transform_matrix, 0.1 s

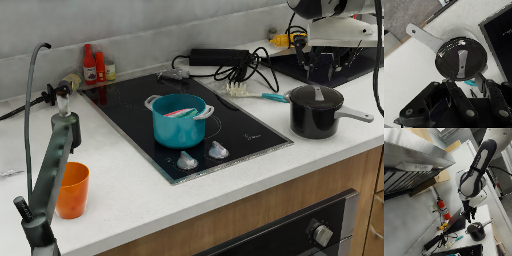R 713 -96 134, 28 -6 -96, 26 96 2, 41. Camera -276 404 599, 85 -19 -48, -22 -98 0
matrix: -0.922 0.262 0.284 0.713 0.256 0.965 -0.059 -0.096 -0.289 0.018 -0.957 0.134; gripper: 0.041

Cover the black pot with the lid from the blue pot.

matrix: -0.924 0.263 0.276 0.707 0.256 0.965 -0.060 -0.097 -0.282 0.016 -0.959 0.163; gripper: 0.040
